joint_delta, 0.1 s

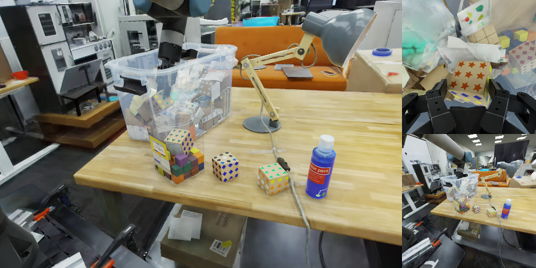R joints -182 -57 78 -84 -92 27, 580 102 186, -45 -2 -89, -43 -87 23, 61. Camera 4 -464 458, 71 52 -48, 56 -82 -6

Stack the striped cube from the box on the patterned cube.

R497494436564513513460
